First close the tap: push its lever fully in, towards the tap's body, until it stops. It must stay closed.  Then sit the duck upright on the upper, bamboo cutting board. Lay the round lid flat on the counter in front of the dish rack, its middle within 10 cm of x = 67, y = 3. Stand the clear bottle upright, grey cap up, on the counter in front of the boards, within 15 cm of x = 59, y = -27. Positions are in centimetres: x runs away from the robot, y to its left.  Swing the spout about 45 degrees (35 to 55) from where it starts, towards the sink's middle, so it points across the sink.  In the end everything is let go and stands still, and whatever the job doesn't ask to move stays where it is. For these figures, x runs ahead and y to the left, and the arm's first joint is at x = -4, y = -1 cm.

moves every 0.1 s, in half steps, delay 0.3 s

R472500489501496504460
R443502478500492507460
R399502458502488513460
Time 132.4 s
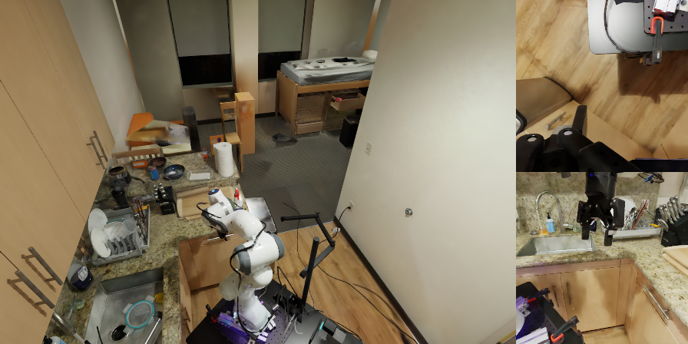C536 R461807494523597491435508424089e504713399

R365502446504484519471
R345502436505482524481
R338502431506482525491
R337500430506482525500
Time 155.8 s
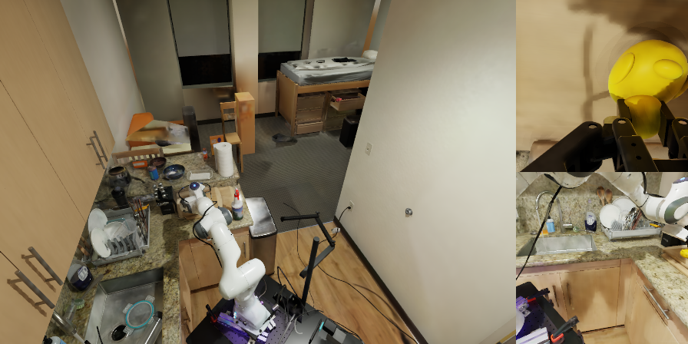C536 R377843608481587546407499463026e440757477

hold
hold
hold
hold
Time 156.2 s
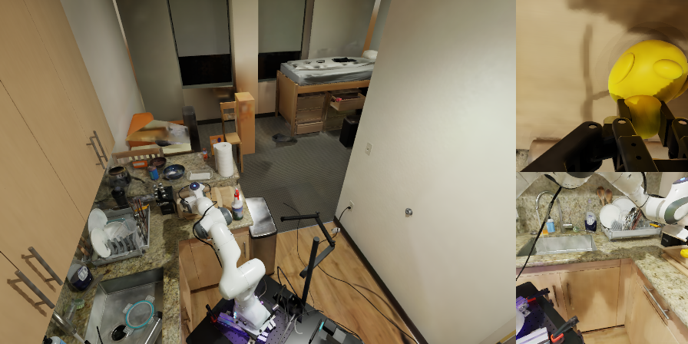C536 R377842609481586546407499462026e440757478

hold
hold
hold
hold
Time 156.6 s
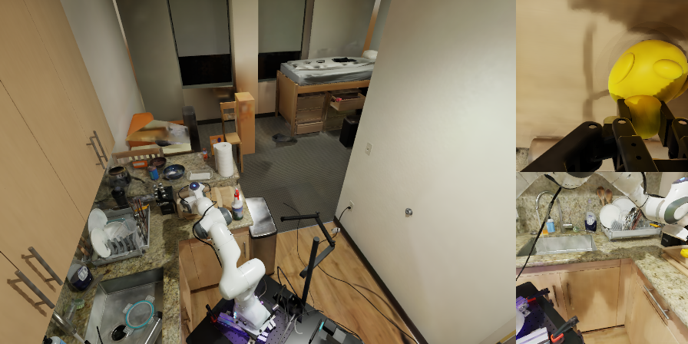C536 R376842609481586547407500462026e440757477

R503502498499500498526
R502500496499500498526
R500500497499500498526
R500500497499500498517
R500500497497500500507
hold
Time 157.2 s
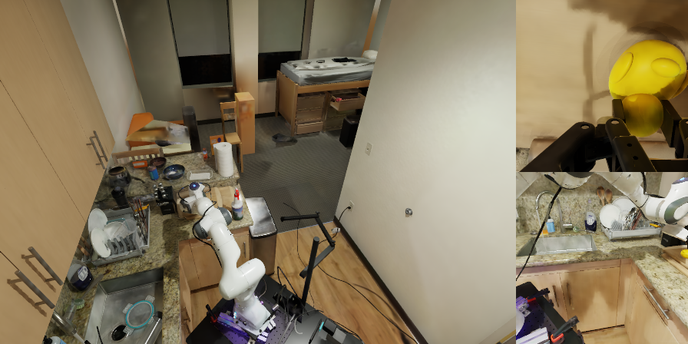C536 R377842609481586547407500462040e440757477

hold
hold
hold
hold
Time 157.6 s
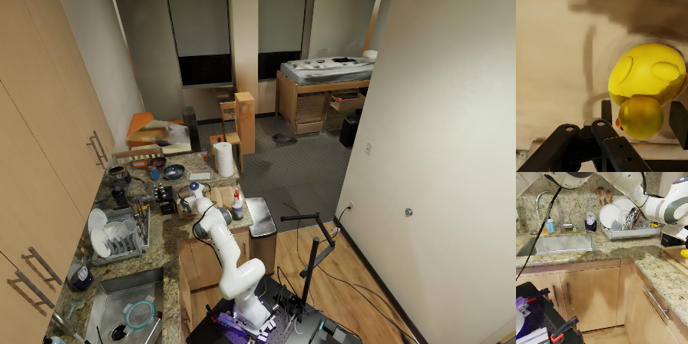C536 R377843608481587546407500462052e440757477

hold
hold
hold
hold
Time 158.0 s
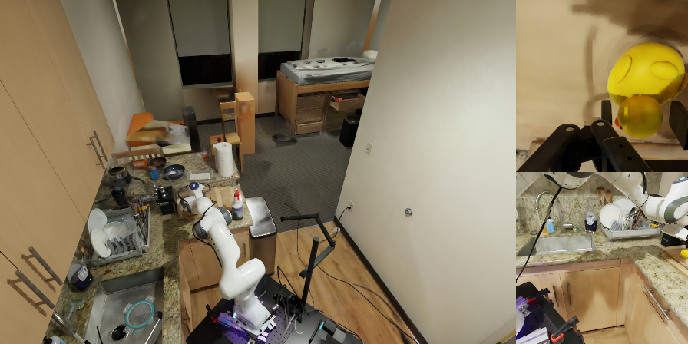C536 R376842608481587546407500462052e440757477

hold
hold
hold
R501472492500500500524
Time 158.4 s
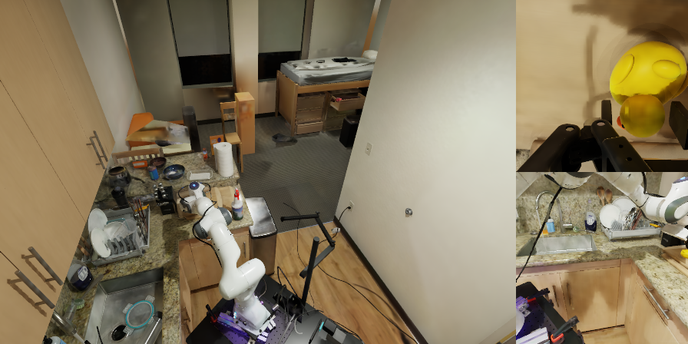C536 R377842609481587546407500462052e440757477

R504442485500500500524
R503414448499496498521
R503398408496494495511
R498426354494488492500
R498460317490482487500
